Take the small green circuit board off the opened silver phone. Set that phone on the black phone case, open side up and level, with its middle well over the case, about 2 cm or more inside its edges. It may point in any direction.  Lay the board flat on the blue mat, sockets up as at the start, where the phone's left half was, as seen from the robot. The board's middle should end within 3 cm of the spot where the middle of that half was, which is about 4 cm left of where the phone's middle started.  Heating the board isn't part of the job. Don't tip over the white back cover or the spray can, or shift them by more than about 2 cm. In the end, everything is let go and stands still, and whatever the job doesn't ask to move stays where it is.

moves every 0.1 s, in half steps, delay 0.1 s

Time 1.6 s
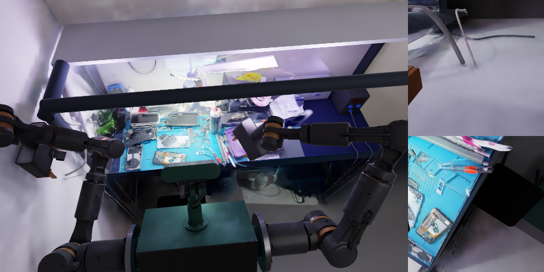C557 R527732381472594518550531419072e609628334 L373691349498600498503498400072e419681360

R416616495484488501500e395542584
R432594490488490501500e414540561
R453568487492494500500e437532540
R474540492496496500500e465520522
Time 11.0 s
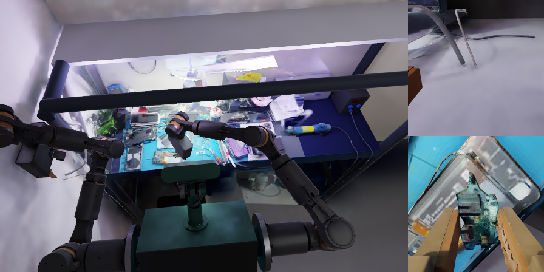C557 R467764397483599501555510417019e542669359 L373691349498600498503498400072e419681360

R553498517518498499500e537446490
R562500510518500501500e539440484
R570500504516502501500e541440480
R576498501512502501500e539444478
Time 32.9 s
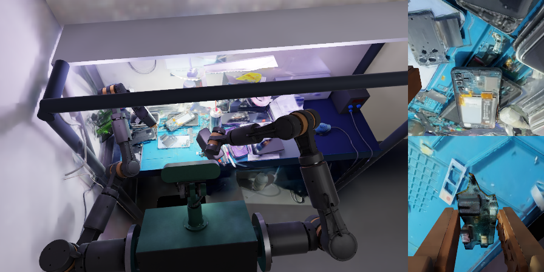C557 R497764397480596521551529419019e559644351 L435749435522596514445500584073e421724361

R455508517498506500500e473530514
R435514520498508502500e463542520
R419518521496512506500e455554521
R407520518494514506500e447564521
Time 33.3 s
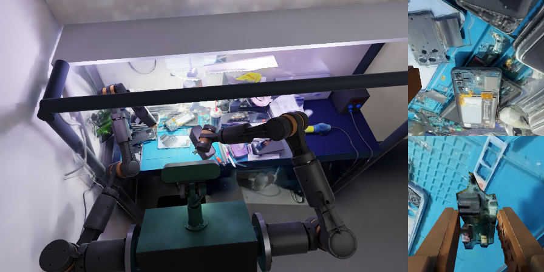C557 R485766403480595522545529416019e552652354 L435749435522596514445500584073e421724361

R399520514494516508500e443570517
R396520504489520509500e441574510
R400518496487522509500e441576506
R406516492487524509500e444574499
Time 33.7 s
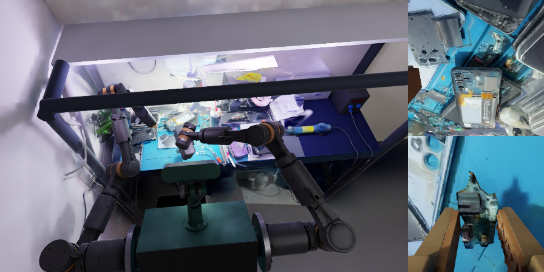C557 R466769405477596519532526409019e542665357 L435749435522596514445500584073e421724361

R417518483483524509500e446572493
R429516480481522509500e453564489
R445514479484522507500e461554488
R459512479486518505500e469542488
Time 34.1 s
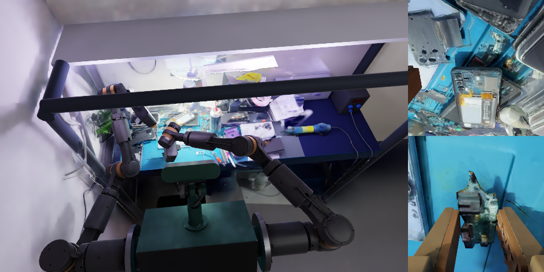C557 R448773401474596511511514402019e531680355 L435749435522596514445500584073e421724361

R471508482488514503500e477532489
R484504493494510502500e486516493
R494502496e496504498
hold
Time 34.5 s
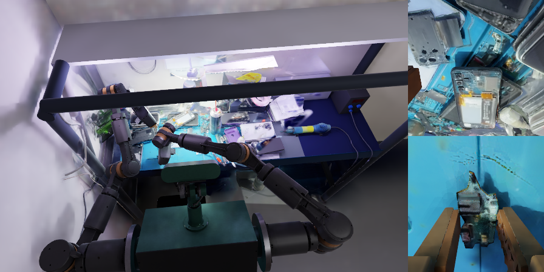C557 R444774399473596507504509400019e527685354 L435749435522596514445500584073e421724361

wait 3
R500502500
R498502498
R498502498500498502500
hold
R500504500
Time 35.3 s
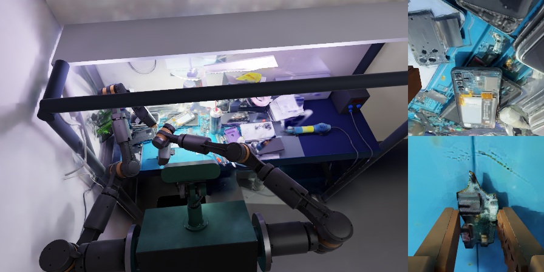C557 R444774399473596507504509400019e527685354 L435749435522596514445500584073e421724361

R500506500
R500506498
R500506500
R500504502
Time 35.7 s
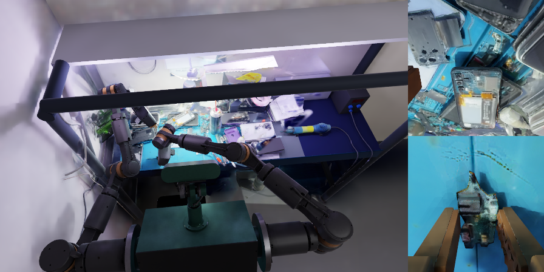C557 R444775399473596507504508400019e527686354 L435749435522596514445500584073e421724361

R500504500
R500506498
R500506500
R500506502
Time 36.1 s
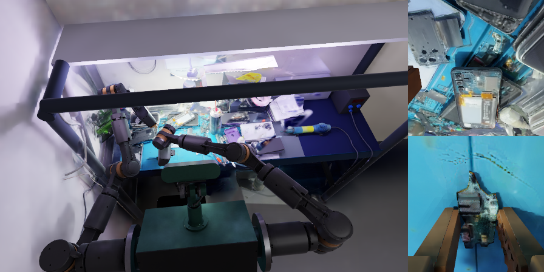C557 R444776399472596507504508400019e527686354 L435749435522596514445500584073e421724361

R500500500
R500500500
R502500500
hold
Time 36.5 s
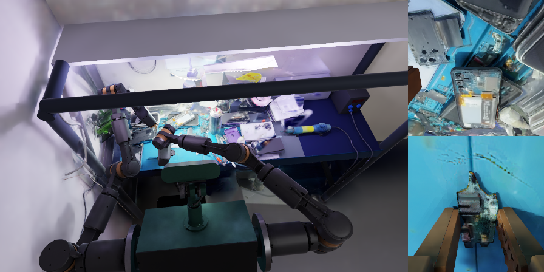C557 R444776399472596507504508400019e527686354 L435749435522596514445500584073e421724361

R502498500
hold
hold
hold
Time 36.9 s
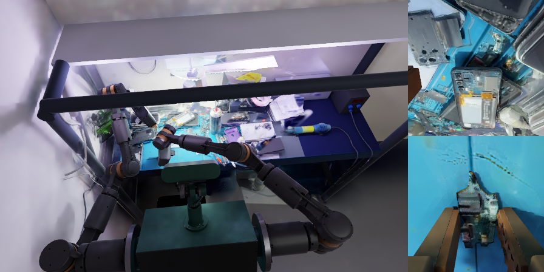C557 R444776399472596507504508400019e527686354 L435749435522596514445500584073e421724361

R500500500500500500514
R500500500500500500512
R500500500500500500506
hold
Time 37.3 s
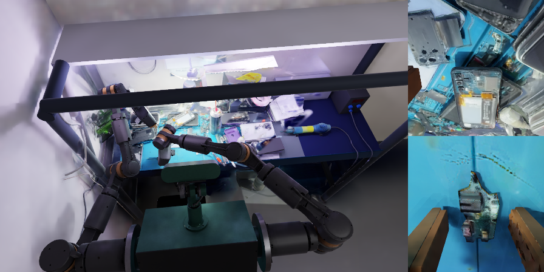C557 R444776399472596507504509400031e527685354 L435749435522596514445500584073e421724361

hold
hold
R506474498
R514450497
R531446488500500500514
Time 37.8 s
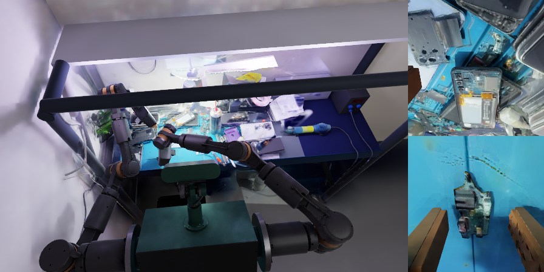C557 R445773398472596507505508400031e529682355 L435749435522596514445500584073e421724361

R543446481502500500514
R547446477502500498507
R549446479
R529468490
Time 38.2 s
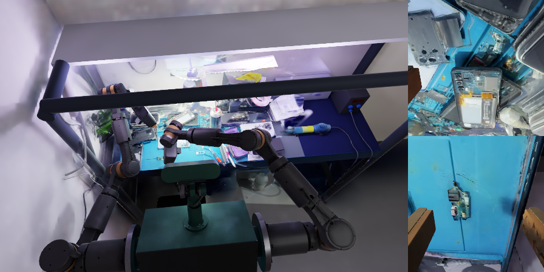C557 R454762393473596507505508400045e537667355 L435749435522596514445500584073e421724361

R508492500
hold
hold
hold
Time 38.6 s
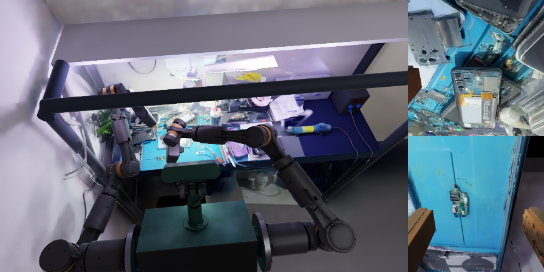C557 R456758393473596507504509400045e541662355 L435749435522596514445500584073e421724361

hold
hold
hold
hold
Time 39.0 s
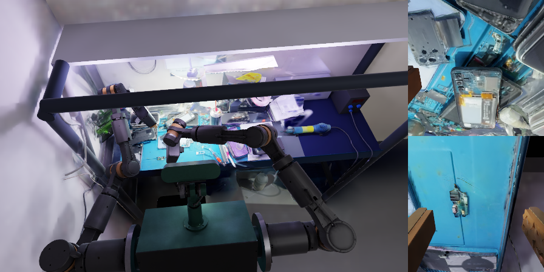C557 R456758393473596507504509400045e541662355 L435749435522596514445500584073e421724361

hold
hold
hold
hold
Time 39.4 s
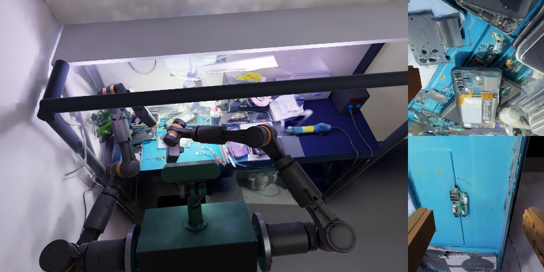C557 R456758393473596507504509400045e541662355 L435749435522596514445500584073e421724361

hold
hold
hold
hold
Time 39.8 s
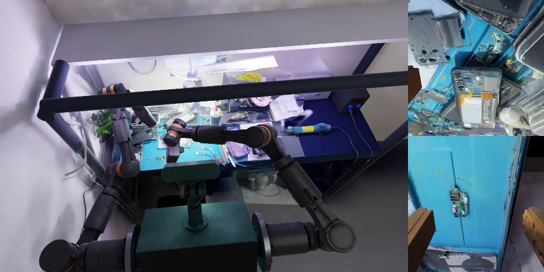C557 R456758393473596507504509400045e541662355 L435749435522596514445500584073e421724361

done
